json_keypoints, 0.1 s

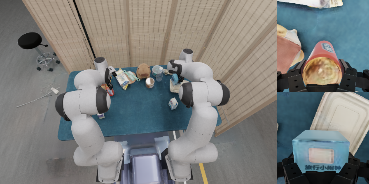R 633 -322 134, 0 0 -100, -96 -26 0, 68. L 563 284 139, 0 0 -100, -79 -62 0, 54. Camera -99 38 1171, 50 -1 -87, -2 -100 0
{"right": {"points": [633.4, -322.1, 253.8, 675.6, -310.6, 133.7, 590.4, -333.7, 133.9]}, "left": {"points": [563.4, 283.6, 259.4, 534.2, 260.8, 139.5, 592.2, 306.3, 139.4]}}

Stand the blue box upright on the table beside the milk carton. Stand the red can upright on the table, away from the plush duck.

{"right": {"points": [632.6, -321.7, 280.9, 655.0, -315.3, 160.7, 608.2, -328.2, 161.1]}, "left": {"points": [562.4, 283.5, 287.9, 548.9, 272.8, 168.0, 575.3, 293.5, 167.9]}}
